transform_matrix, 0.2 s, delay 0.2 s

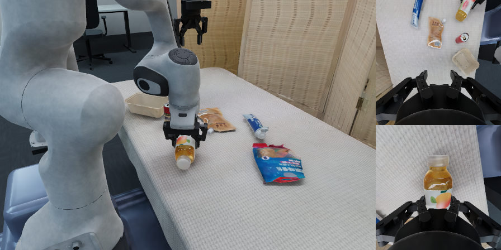R 327 -36 36, 12 24 -96, -88 47 1, 60. L 495 297 282, 0 -1 -100, -100 -1 0, 65. Camera 40 -707 526, 35 79 -50, 91 -40 0
right matrix: -0.451 -0.884 0.122 0.327 -0.851 0.467 0.241 -0.036 -0.270 0.005 -0.963 0.036; gripper: 0.060
left matrix: 0.007 -1.000 -0.005 0.495 -1.000 -0.007 -0.006 0.297 0.006 0.005 -1.000 0.282; gripper: 0.065

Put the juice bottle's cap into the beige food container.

right matrix: -0.459 -0.881 0.117 0.328 -0.851 0.473 0.228 -0.067 -0.256 0.005 -0.967 0.071; gripper: 0.020
left matrix: 0.006 -1.000 -0.006 0.495 -1.000 -0.006 -0.006 0.297 0.006 0.006 -1.000 0.282
